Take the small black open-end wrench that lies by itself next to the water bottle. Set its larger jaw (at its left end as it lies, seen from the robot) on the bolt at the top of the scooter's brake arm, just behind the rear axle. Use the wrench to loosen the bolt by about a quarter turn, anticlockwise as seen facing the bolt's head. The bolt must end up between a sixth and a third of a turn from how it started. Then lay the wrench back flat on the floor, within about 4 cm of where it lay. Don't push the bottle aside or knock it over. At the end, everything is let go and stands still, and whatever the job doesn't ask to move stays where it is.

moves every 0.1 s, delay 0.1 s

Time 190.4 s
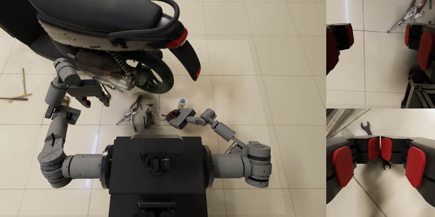C569 R518854368458583538567501574003e618752284 L393773362501600500600499501106e362710324

R500500500500500500506
R500500500500500500506
R500500500500500500506
R500500500500500500506
R500502500500500500506
R500504500500500500506
R500503500500500500506
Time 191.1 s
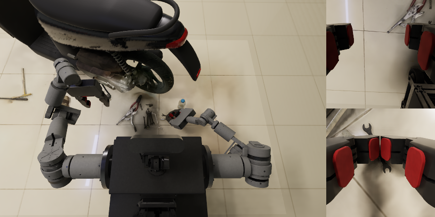C569 R518854368458582538568501574007e618752284 L393773362501600500600499501106e362710324

R501501502500503500500
R501501503500505500500e498500501
R501501503500506499506e496499504
R504504502499507498506
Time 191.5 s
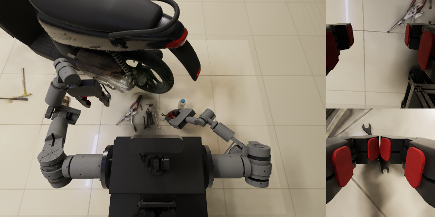C569 R518854369459582539571501571003e617752284 L393773362501600500600499501106e362710324

R503503504499506497506
R502502504498506498506
R501500502499503499500e497496511
R504507500497506497506e492495515
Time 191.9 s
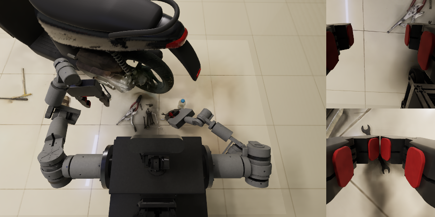C569 R518854370463583541576501565003e614752286 L393773362501600500600499501106e362710324

R502503502498506497506
R501500503499504498500
R501500502499504499500
R501501503498505499506e496493516
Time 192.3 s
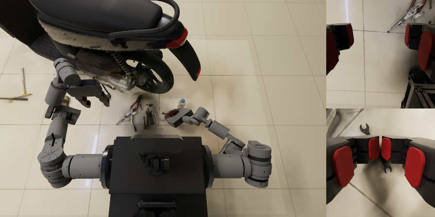C569 R518854372468585542580501560008e611751290 L393773362501600500600499501106e362710324

R500501502498504499500e499490519
R502501501498504498500
R501501502498505498506
R501500502498506499500
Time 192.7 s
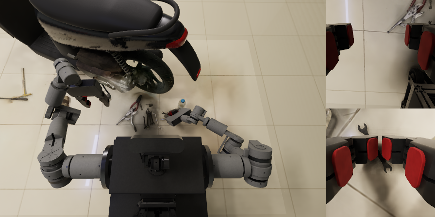C569 R518854372472587541584501555006e609749295 L393773362501600500600499501106e362710324

R504507500497509497505e487490519
R499502501497508498505e488486524
R500507498496510497506e483482530
R500502503497507497500e485487520
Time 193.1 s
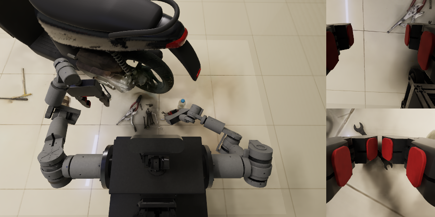C569 R519854373477588541589502546004e605747299 L393773362501600500600499501106e362710324

R504503503497508496506
R499499501499504499500
Re500496505
R501501500500500500506e502496504
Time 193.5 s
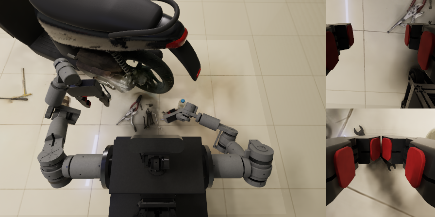C569 R518854374482590540592501539004e600744304 L393773362501600500600499501106e362710324

R501500501500500500506
R500500500500500500506
R500500500
R501500499
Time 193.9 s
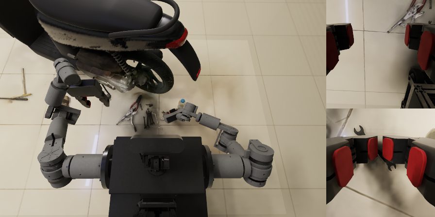C569 R518854374482590540592501539009e601743305 L393773362501600500600499501106e362710324

R501499500
R500499500
R501500500500500500506
R500500500500500500506
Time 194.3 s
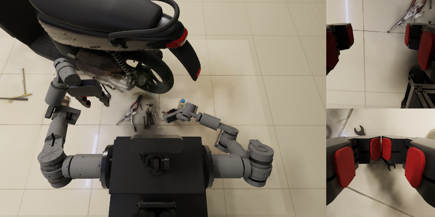C569 R518854374482590540592501539004e601743305 L393773362501600500600499501106e362710324

R500500499500500500506
hold
hold
hold
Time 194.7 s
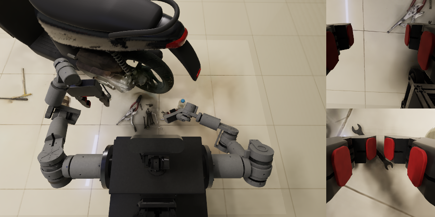C569 R519854374482590540592501539014e601743305 L393773362501600500600499501106e362710324

hold
hold
hold
hold
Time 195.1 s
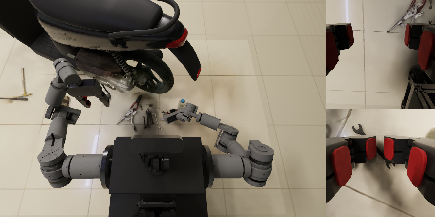C569 R519854374482590540592501539014e601743305 L393773362501600500600499501106e362710324

hold
hold
hold
R500495501
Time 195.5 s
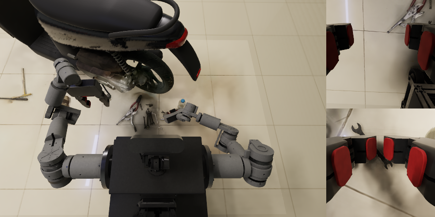C569 R519854374482590540592501539013e601743305 L393773362501600500600499501106e362710324

R500491501
R496492502500499500527
R492495503501498500526e498487515
R491496503501498500507e497485517
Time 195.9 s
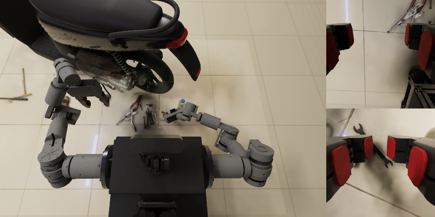C569 R518853373482590540592500540035e601742306 L393773362501600500600499501106e362710324

R492496503
R492496503500498500500
R492497503501498500517
R495499502
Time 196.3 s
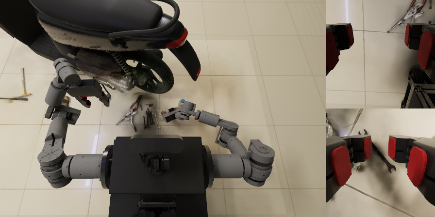C569 R515851375481590540591500542041e600738310 L393773362501600500600499501106e362710324

R496500501e499490510
R495500502500500500519e497488511
R495499504
R495499502500499500508
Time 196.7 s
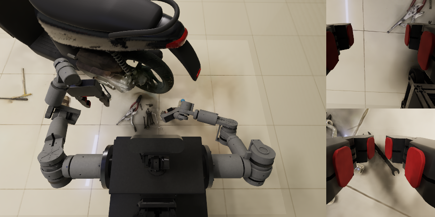C569 R513851375481590540590500543033e598735313 L393773362501600500600499501106e362710324

R495499501500499500508
R496500501
R496500502500500500516
R497500501e497493506
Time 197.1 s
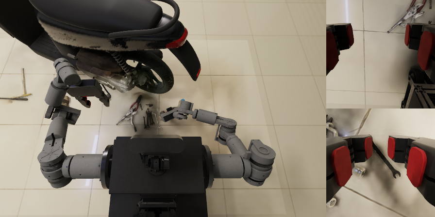C569 R512851376481590540590500543041e597735313 L393773362501600500600499501106e362710324

R496500501e497492507
R497499502500500500517
R497499502
R497500501
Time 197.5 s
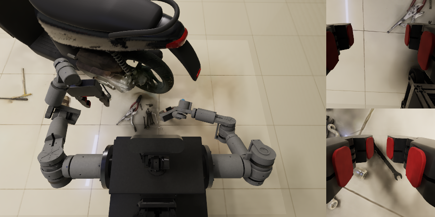C569 R510851377481590540590500543031e595733315 L393773362501600500600499501106e362710324

R497500501500500500516
R497500501
R498501500500500500511
R499502500
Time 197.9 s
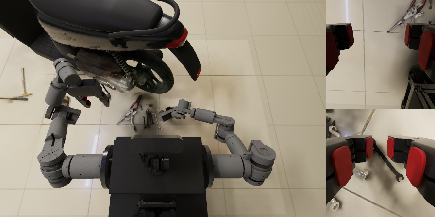C569 R509851377481590540590500543041e594733315 L393773362501600500600499501106e362710324

R500503500
R500502500500500500519e501496503
Re501496504
hold
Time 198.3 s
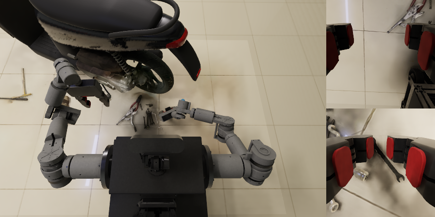C569 R509852376481590540590500543031e593732315 L393773362501600500600499501106e362710324

R500499501500500501516
hold
R500500500500500500511
hold
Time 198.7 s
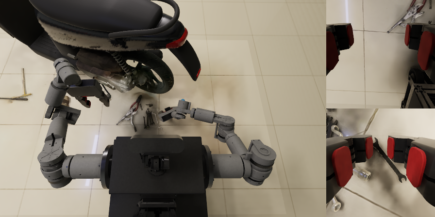C569 R508852376480590540590501543041e594732316 L393773362501600500600499501106e362710324

hold
R500500500500500500519
hold
hold
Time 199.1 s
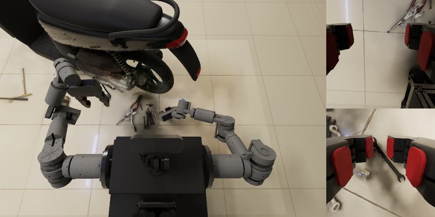C569 R509852377480590540590501543031e594732316 L393773362501600500600499501106e362710324

R500500500500500500516
hold
R500500500500500500510
hold
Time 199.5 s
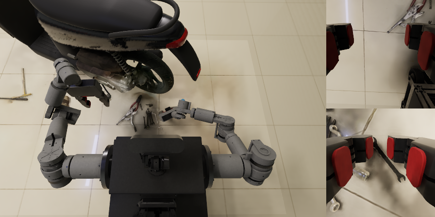C569 R509852377480590540590501543040e594732316 L393773362501600500600499501106e362710324

hold
R500500500500500500519
hold
hold
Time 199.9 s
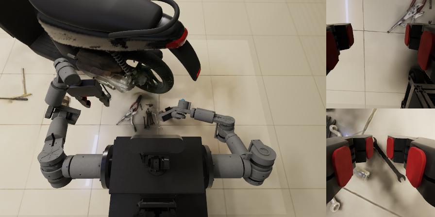C569 R509852377480590540590501543031e594732316 L393773362501600500600499501106e362710324

R500500500500500500517
hold
R500500500500500500510
hold
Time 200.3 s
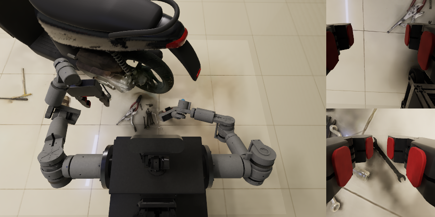C569 R509852377480590540590501543040e594732316 L393773362501600500600499501106e362710324

hold
R500500500500500500519
hold
hold
